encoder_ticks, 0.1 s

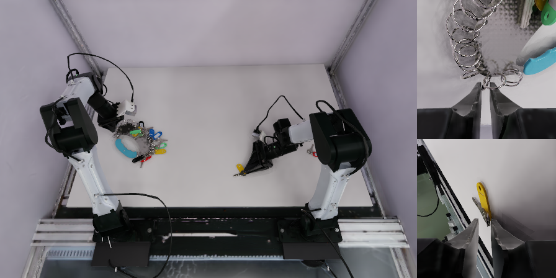R joints 8 114 48 -23 -59 2, 226 -128 15, -12 85 -51, 7 -51 -86, 9. L joints 16 132 107 -73 13 95, 403 420 39, -5 -25 -97, -98 -19 10, 6. Camera -115 -1 853, 49 3 -87, 0 -100 -3
2141,3341,2589,1788,1375,2066,9,2227,3544,3260,1222,2193,3129,6

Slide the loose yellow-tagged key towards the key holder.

2143,3344,2597,1785,1377,2070,9,2220,3527,3233,1231,2182,3122,0
